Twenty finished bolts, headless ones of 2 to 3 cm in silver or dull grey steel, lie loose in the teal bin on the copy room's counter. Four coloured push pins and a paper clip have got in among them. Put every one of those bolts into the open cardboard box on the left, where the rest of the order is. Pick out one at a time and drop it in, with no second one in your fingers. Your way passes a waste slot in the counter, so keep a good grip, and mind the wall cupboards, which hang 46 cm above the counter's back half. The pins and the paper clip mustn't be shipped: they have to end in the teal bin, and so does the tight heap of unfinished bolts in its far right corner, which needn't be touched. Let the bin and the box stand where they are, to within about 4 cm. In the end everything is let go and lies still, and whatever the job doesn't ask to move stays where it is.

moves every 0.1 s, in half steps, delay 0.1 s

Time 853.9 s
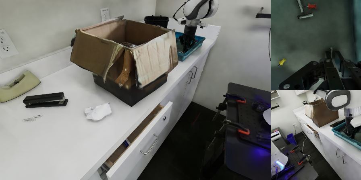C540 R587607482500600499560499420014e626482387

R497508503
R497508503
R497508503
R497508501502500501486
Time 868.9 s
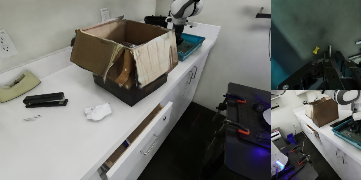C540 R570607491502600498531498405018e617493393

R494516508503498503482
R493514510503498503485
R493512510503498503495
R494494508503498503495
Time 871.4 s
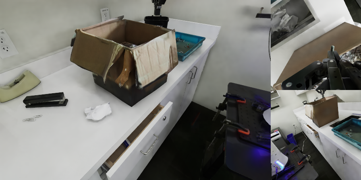C540 R521535419499600498532498405005e625470360

R398526402
R406538421
R426538450
R442532473
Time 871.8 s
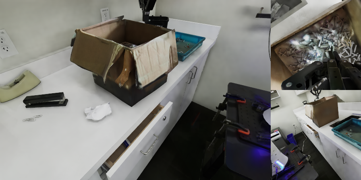C540 R508538400501600498532498405005e620472357

R458518496
R470508508
R475500511505502504495
R479498512505502504495
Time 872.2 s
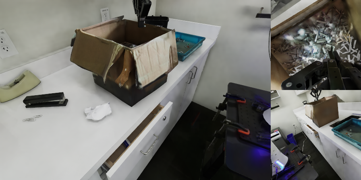C540 R504541397502600498532497405005e616474357

R480500510
R482500511
R483502508
R489504506
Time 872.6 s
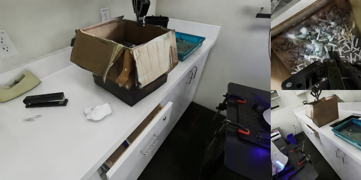C540 R503541398501600499531499405005e616474357

R492504503
R496502500
hold
hold
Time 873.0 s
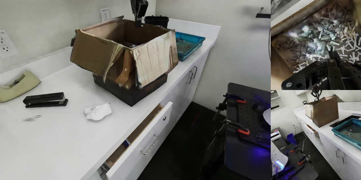C540 R501542399500600500531500405005e615475357

hold
hold
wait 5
R504498500501500498530
R504498500501500498530
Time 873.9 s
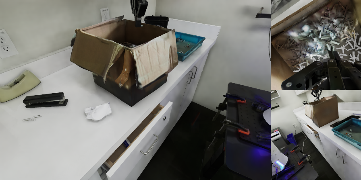C540 R501541399500600500531500405006e615475357

R514490509499498497528
R522482519498496499519
R551468548498494499510
R578458575498490499500
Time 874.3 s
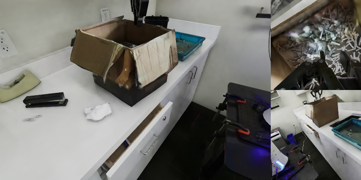C540 R502541400500600500531500405034e615475358

R609458603498486499500
R631466618498484499500
R644490622498484499500
R649510617498482499500
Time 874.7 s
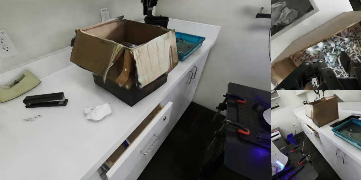C540 R514535417500600501534501406035e621472360

R647534612496482500500
R639548608497480501500
R632564605498480504500
R628574601498480504500
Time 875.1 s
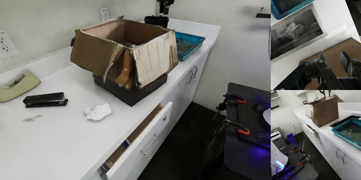C540 R535538437502600501539500408035e628469363

R623584596497480505500
R619590595497480505500
R613600590497480505500
R607606589497482505500
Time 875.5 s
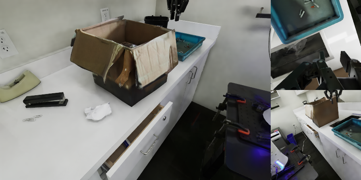C540 R554551455503600501546499411035e632469366

R596620584497482507500
R587630584497484507500
R578642578497484507500
R571648575497486507500
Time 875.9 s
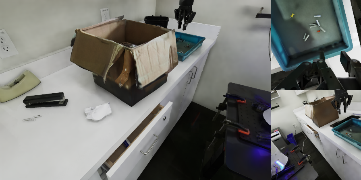C540 R570568469504600501552499414035e632471372

R557650564498488508500
R547646555498488508500
R531628538499492506500
R519612526499494506500
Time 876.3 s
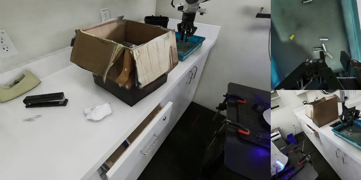C540 R580590479503600500556498417035e628476380

R507582514499496506500
R499560506498496508500
R497532503498496508500
R497512503500496509500
